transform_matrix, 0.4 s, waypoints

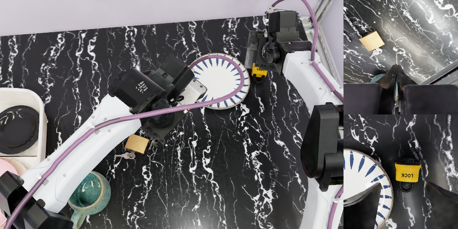R 551 -335 75, 61 -11 -78, -19 -98 -1, 72. L 318 -18 161, 17 -20 -97, -76 -65 0, 2. Camera 55 -33 847, 41 -2 -91, -9 -100 -1
right matrix: 0.768 -0.191 0.612 0.551 -0.156 -0.982 -0.111 -0.335 0.622 -0.010 -0.783 0.075; gripper: 0.072
left matrix: 0.627 -0.760 0.168 0.318 -0.735 -0.649 -0.196 -0.018 0.258 -0.001 -0.966 0.161; gripper: 0.002

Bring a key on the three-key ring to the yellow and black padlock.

right matrix: 0.771 -0.204 0.604 0.552 -0.154 -0.979 -0.134 -0.338 0.618 0.010 -0.786 0.064; gripper: 0.073
left matrix: 0.624 -0.767 0.151 0.316 -0.739 -0.642 -0.204 -0.019 0.254 0.016 -0.967 0.163; gripper: 0.000
